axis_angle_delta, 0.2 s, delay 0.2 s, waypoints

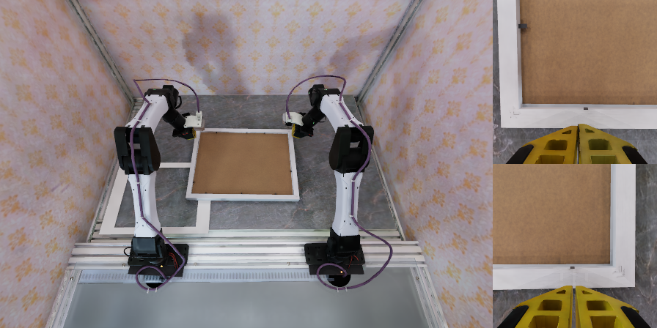R 481 -210 62, 4 41 -91, 100 -4 3, 0. L 471 226 67, 2 -40 -91, -100 3 -4, 0. Camera -112 3 852, 49 0 -87, 0 -100 0

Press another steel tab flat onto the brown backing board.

right position: -0.2 0.0 -1.1; rotation: 0.13 0.99 0.11 1.5
left position: -0.4 -0.2 -1.8; rotation: -0.05 1.00 0.06 2.8
